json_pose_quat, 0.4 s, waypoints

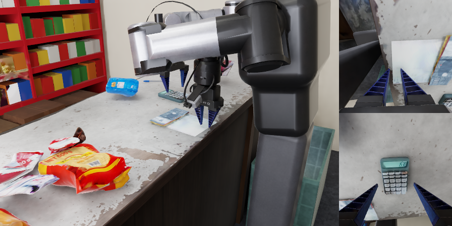R 458 -190 48, 0 0 -100, -15 -99 0, 103. L 202 31 20, 1 0 -100, 100 -10 1, 32. Camera -203 936 470, 48 -79 -39, -85 -52 1
{"right": {"position": [0.458, -0.190, 0.048], "rotation": [0.000, 0.997, -0.075, -0.002], "gripper": 0.103}, "left": {"position": [0.202, 0.031, 0.020], "rotation": [0.002, 0.741, 0.671, 0.004], "gripper": 0.032}}

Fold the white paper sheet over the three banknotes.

{"right": {"position": [0.457, -0.189, 0.048], "rotation": [0.001, 0.997, -0.080, -0.002]}, "left": {"position": [0.201, 0.031, 0.018], "rotation": [-0.002, 0.742, 0.671, 0.002], "gripper": 0.000}}
